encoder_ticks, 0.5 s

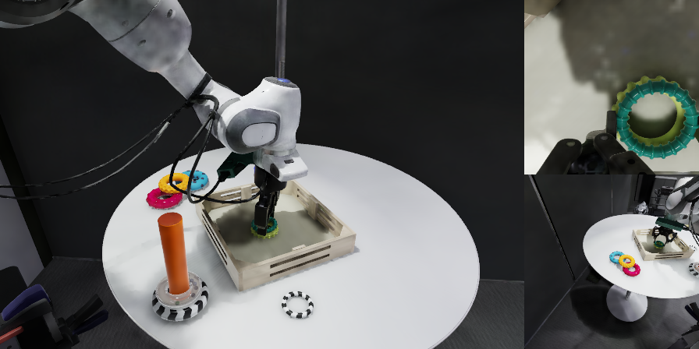R joints 4 46 -7 -95 14 138 49, 667 -13 25, -4 8 -100, 87 49 0, 64. Camera 187 -491 533, 61 63 -48, 72 -70 1
2099,2571,1967,966,2211,3614,2607,64

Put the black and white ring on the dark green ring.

2092,2536,1963,937,2208,3607,2598,77
